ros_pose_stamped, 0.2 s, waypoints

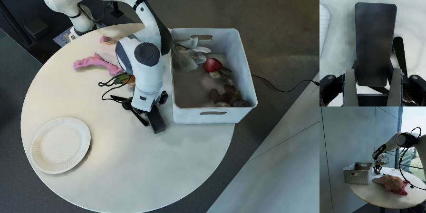R 634 -147 22, 0 0 -100, -37 -93 0, 49. Camera 904 -405 778, -30 35 -89, 75 67 1
pose: {position: {x: 0.6343, y: -0.1473, z: 0.0218}, orientation: {x: -0.982, y: 0.189, z: 0.002, w: 0.002}}
gripper: {position: 0.0494}

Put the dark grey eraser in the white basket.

pose: {position: {x: 0.6351, y: -0.1467, z: 0.0525}, orientation: {x: -0.982, y: 0.187, z: 0.004, w: 0.001}}
gripper: {position: 0.0096}
